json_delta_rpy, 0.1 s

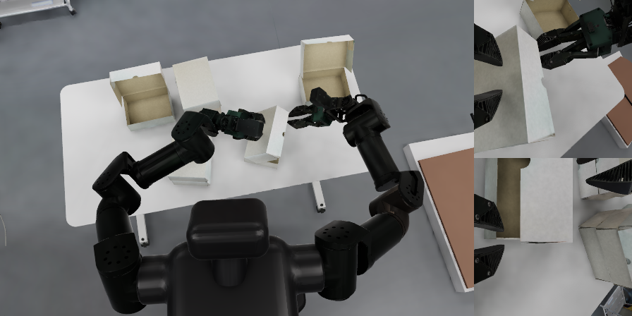R 525 -241 81, 21 69 -69, 96 -29 -1, 19. L 467 -126 160, 16 -61 -77, -88 27 -40, 34. Camera 4 -26 1320, 30 -1 -95, -7 -100 -1

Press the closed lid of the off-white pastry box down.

{"right": {"position": {"x": -5.2, "y": -10.0, "z": 8.4}, "rotation": {"roll": -0.5, "pitch": -1.1, "yaw": -0.2}, "grip": 0.21}, "left": {"position": {"x": -1.8, "y": -5.9, "z": -10.7}}}
